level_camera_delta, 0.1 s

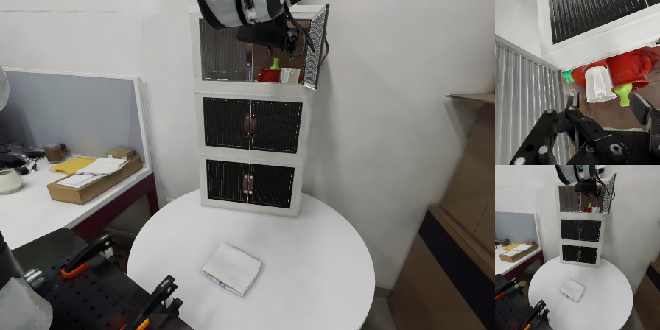R 109 -47 815, 33 62 71, -84 -15 52, 66. Camera 624, 1 40 92, 100 -3 0

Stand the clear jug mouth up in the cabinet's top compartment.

R492492490502499499499
